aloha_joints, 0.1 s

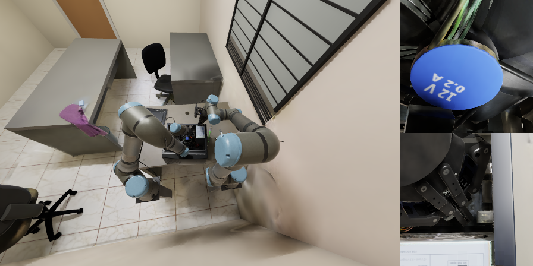R joints 89 -87 121 -124 -76 -83, 458 -121 214, 3 26 -97, 99 -14 0, 18. L joints 40 -57 129 -196 -96 -171, 448 -67 76, 26 -47 -84, 88 48 1, 5. Camera -110 5 1075, 48 -12 -87, -13 -99 6
[0.690, -0.992, 2.260, -3.420, -1.684, -2.980, 0.06, 1.551, -1.519, 2.106, -2.171, -1.332, -1.451, 0.20]

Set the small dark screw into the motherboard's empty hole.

[0.689, -0.985, 2.258, -3.425, -1.684, -2.981, 0.00, 1.551, -1.519, 2.106, -2.171, -1.332, -1.451, 0.20]
